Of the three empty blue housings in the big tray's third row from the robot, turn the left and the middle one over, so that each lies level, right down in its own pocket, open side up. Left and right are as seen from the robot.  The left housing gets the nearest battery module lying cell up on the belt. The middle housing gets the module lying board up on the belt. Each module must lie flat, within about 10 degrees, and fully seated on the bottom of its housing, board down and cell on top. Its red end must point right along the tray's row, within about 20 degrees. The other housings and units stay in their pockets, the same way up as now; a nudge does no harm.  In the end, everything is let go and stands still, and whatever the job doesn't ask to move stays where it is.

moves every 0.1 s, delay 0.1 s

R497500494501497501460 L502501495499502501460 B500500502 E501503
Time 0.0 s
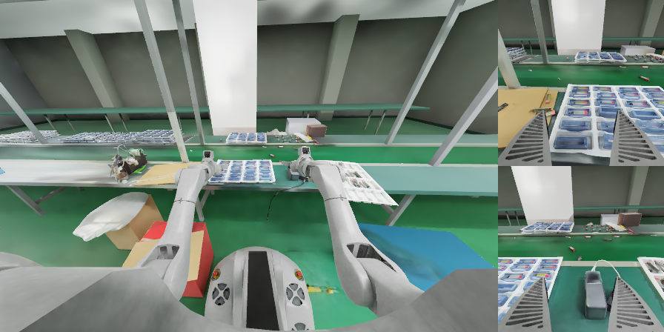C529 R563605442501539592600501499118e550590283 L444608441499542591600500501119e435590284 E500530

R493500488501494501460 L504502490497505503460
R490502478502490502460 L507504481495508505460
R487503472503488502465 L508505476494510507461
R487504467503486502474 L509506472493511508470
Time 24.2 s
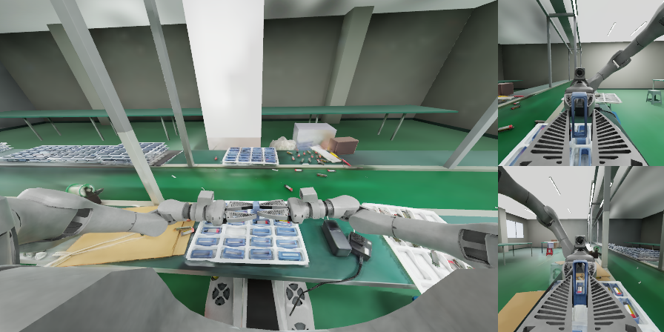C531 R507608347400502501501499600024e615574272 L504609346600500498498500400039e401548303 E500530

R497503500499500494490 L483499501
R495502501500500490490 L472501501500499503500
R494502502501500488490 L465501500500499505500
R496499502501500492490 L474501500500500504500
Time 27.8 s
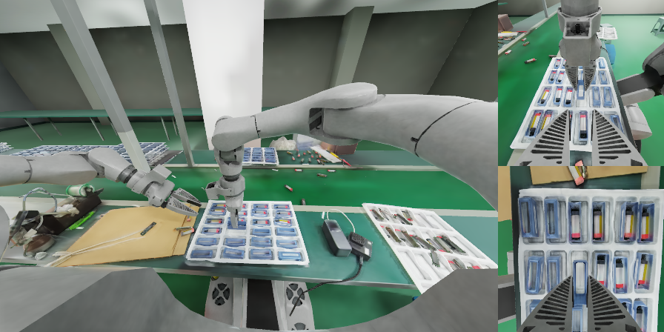C531 R484632347500600500504500600024e550525324 L448608347576565499498500400039e382508278 E500530

R492495504 Le503494506
R495496503 L500497503
R497498501 L500500500
R497498500
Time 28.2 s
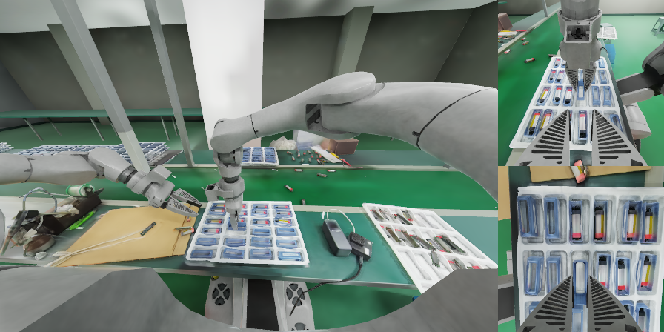C531 R483632347500600501504499600024e549521324 L448608347576565499498501400039e382506279 E500530

R497498500
R498499499
hold
hold
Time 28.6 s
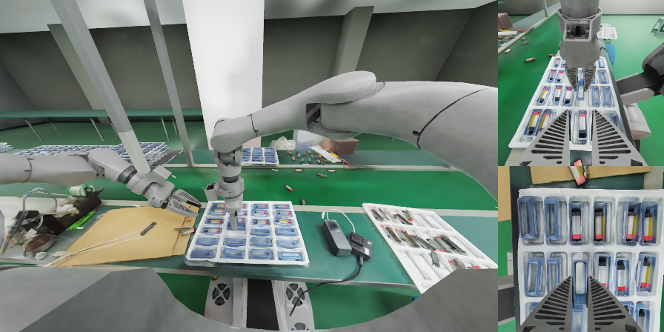C531 R482632347500600501504500600024e549521324 L448608347576565499498500400039e382506279 E500530

hold
hold
R499503500500500499490
R498505500500500498490
R498511500e487497497
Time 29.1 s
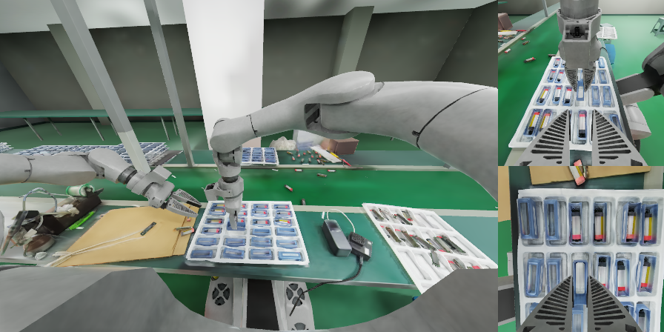C531 R482632347500600500504500600024e548521324 L448608347576565499498500400039e382506279 E500530

R499516500e490498497
R495511502
R497509501
R499508499
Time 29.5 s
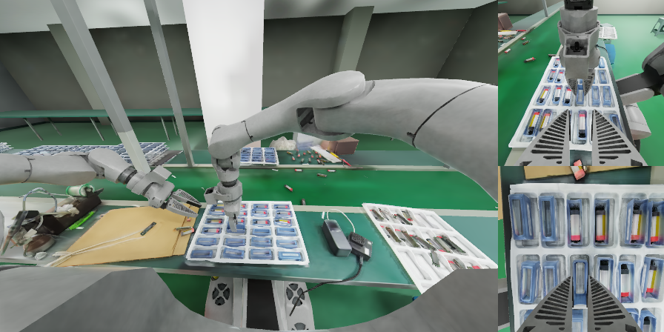C531 R481637347501600500504500600024e545521323 L448608347576565499498500400039e382506279 E500530

R500507499
R500505500e496497499
R500503500e496496499
R500500500 B500500500
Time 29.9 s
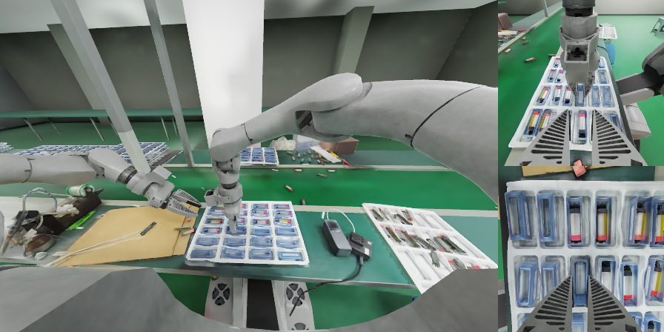C531 R481639347501600500505500600024e545522323 L448608347576565499498500400039e382506279 E500530

R500500500
hold
hold
hold
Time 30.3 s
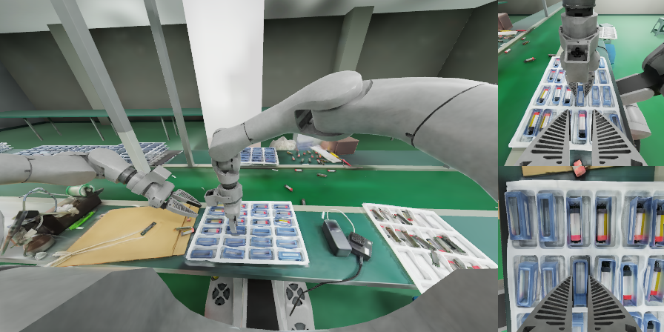C531 R481639347501600500504500600024e545521323 L448608347576565499498500400039e382506279 E500530

R500501499500500500514
R500500499500500500510
R500500499499500500509
hold
R500500503
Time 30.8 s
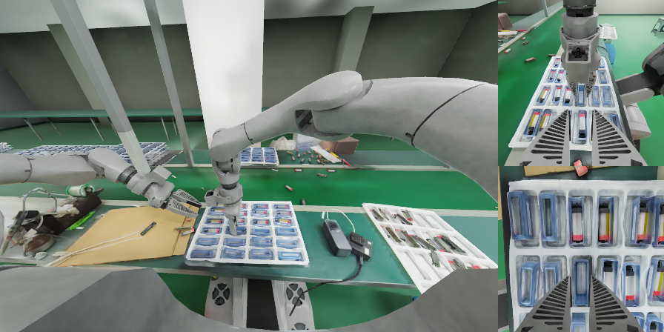C531 R481639346501600499504501600032e545521323 L448608347576565499498500400039e382506279 E500530

R500500502
R500492501
R500484500
R509477499
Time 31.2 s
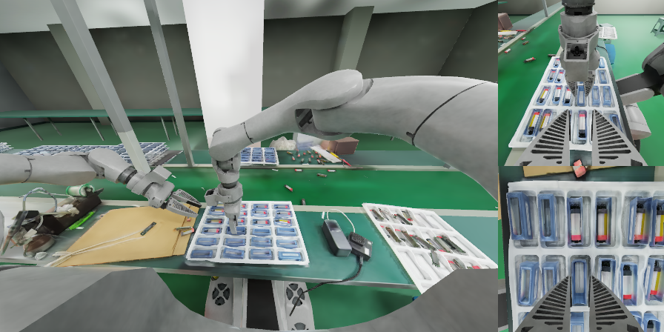C531 R481638347501600500504500600032e546519323 L448608347576565499498500400039e382506279 E500530

R519474497
R530483497
R536494496500502500500e533478503
R535499495e532481501
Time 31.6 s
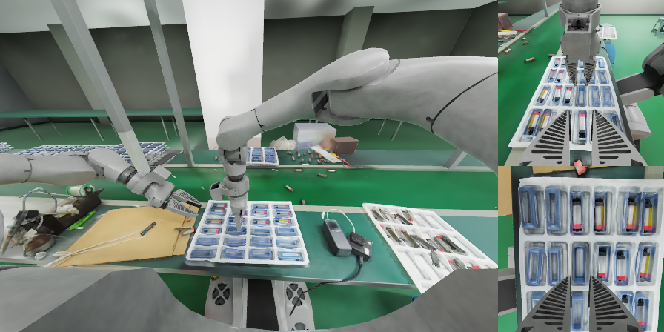C531 R490631346501600500504500600032e553513324 L448608347576565499498500400039e382506279 E500530

R528498499
R525499497
R522500496
R518500497
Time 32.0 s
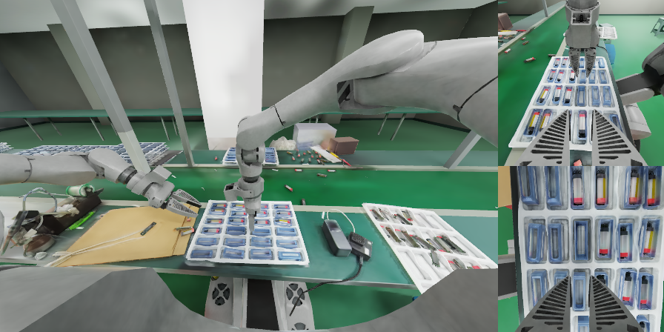C531 R501631345501600500505500600032e564508324 L448608347576565499498500400039e382506279 E500530

R512500499500501501500
R510499500
R509499499e508491498
R508500499e505491498
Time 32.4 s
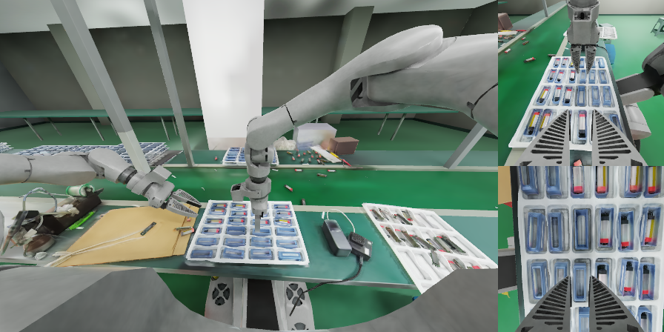C531 R507632344500600500506500600032e569507324 L448608347576565499498500400039e382506279 E500530

R505499498
R506499496
R507500497
R507500498
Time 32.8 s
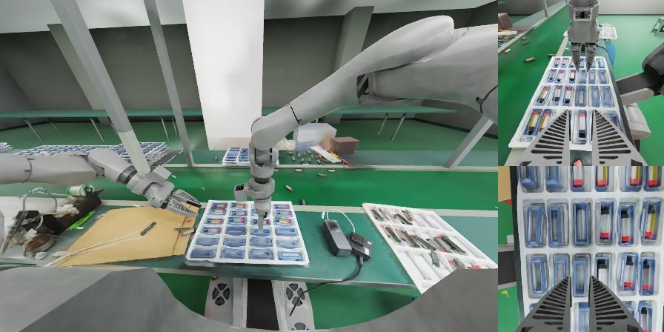C531 R509632344500600500506500600032e571505323 L448608347576565499498500400039e382506279 E500530

R504500499
hold
hold
hold
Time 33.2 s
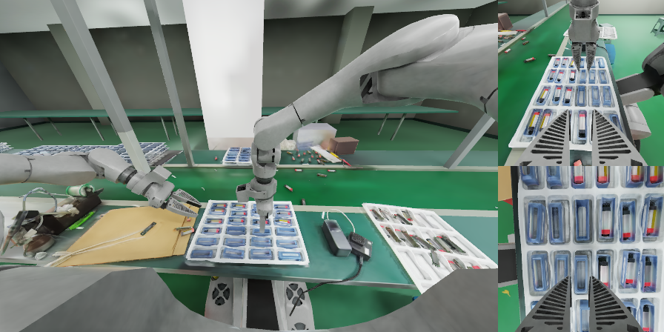C531 R511632344500600500506500600032e573505323 L448608347576565499498500400039e382506279 E500530

R500503501
R500508501
R500513500
R499517499
R499516499
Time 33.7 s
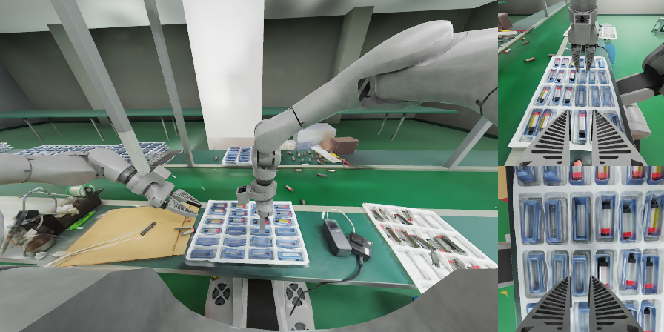C531 R511635344500600500506500600032e573506323 L448608347576565499498500400039e382506279 E500530

R499513498
R500509498
R500507499
R500504499 Le502497504
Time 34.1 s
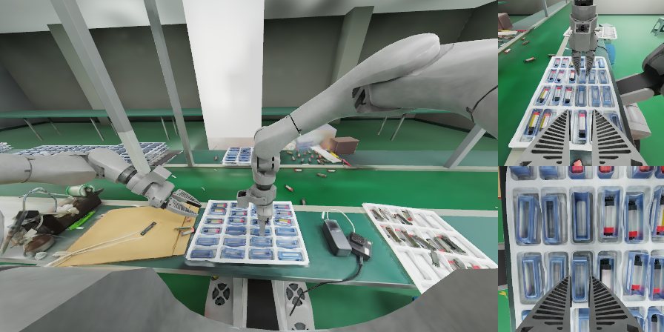C531 R511639344500600500506500600032e572509324 L448608347576565499498500400039e382506279 E500530

R499502499 Le502497504
R499502499499500501468 L500498502
R499502499499500501468
R500501499499500500476
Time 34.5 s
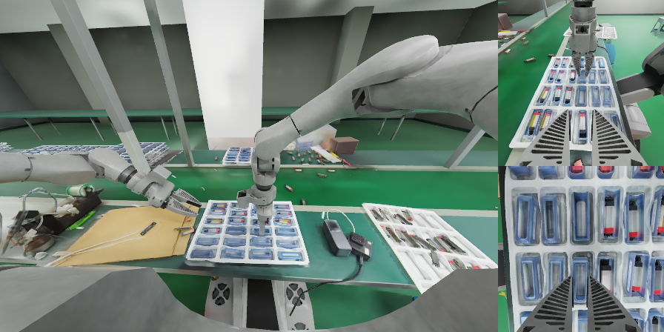C531 R511639344500600500506500600024e572510324 L448608347576565499498500400039e383505280 E500530

R500501498500500500476
R501501499500500500476
R501492499
R501484499
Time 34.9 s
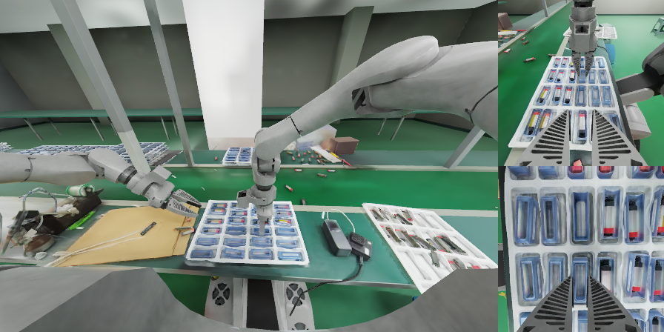C531 R511639344499600500506500600024e573509323 L448608347576565499498500400039e383505280 E500530

R500477500500500505490
R499474499500500510490
R497478502501500515490
R497485503501500518490e559507481
